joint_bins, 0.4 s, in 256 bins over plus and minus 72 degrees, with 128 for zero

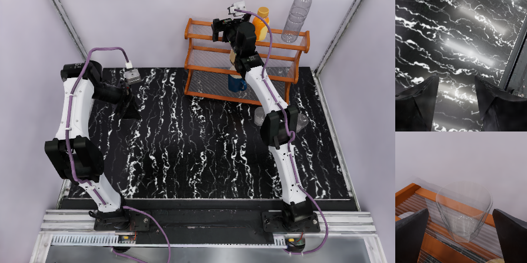R joints 19 147 149 6 0 0, 692 -73 344, 94 32 14, 32 -95 0, 90. L joints 7 101 105 -88 49 65, 329 241 258, 16 -74 -65, -89 -39 22, 51. Camera -168 9 967, 50 2 -86, 1 -100 -2

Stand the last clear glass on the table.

128 128 127 129 128 128 250 128 128 128 128 128 128 137
